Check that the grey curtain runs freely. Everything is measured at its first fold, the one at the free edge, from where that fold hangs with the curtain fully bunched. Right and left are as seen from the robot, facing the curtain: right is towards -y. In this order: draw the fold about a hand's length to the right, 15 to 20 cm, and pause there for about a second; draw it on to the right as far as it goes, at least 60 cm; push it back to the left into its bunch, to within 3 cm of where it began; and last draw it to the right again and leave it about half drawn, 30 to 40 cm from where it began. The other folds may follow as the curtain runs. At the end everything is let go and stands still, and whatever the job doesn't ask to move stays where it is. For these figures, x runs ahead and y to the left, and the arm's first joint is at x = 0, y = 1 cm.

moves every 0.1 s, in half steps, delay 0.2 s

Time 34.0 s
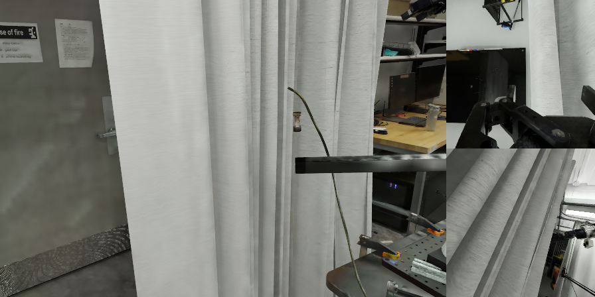C517 R653479551452550572417501445088e692475390

hold
hold
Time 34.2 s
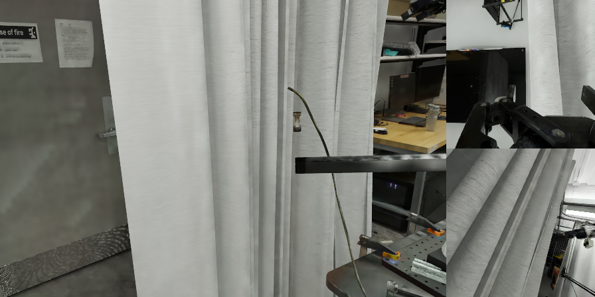C517 R653479551452550572417500444088e692475390

hold
hold
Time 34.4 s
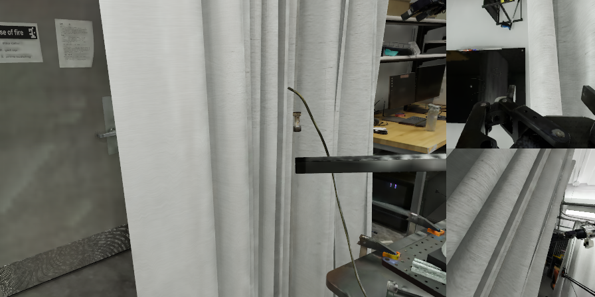C517 R653479551452550572417500444088e692475390

hold
hold
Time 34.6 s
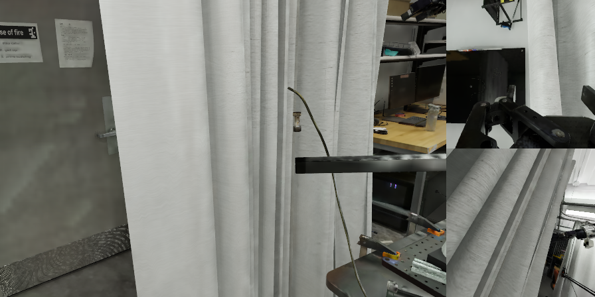C517 R653479551452550572417500444088e692475390

hold
hold
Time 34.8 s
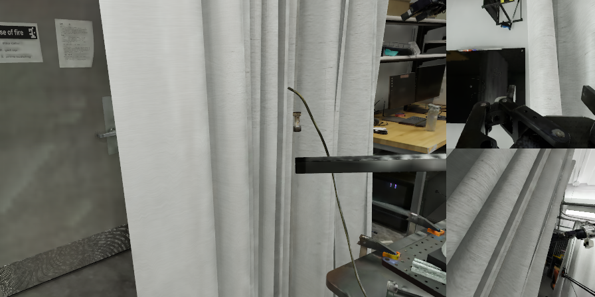C517 R653479551452550572417500444088e692475390

hold
hold
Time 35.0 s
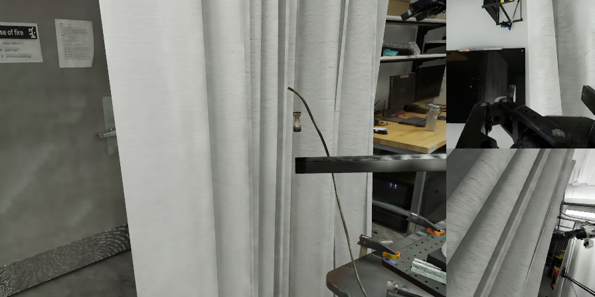C517 R653479551452550572417500444088e692475390

hold
hold
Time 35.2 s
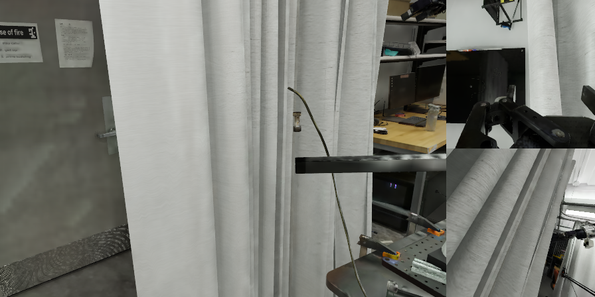C517 R653479551452550572417500444088e692475390

hold
hold
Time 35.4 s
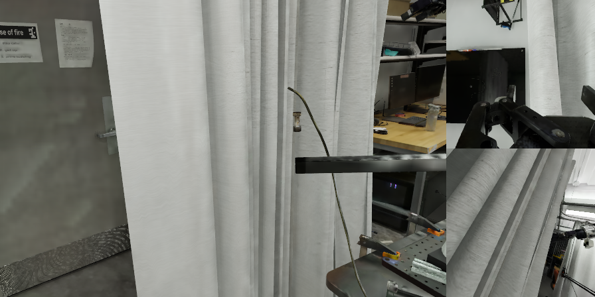C517 R653479551452550572417500444088e692475390

done
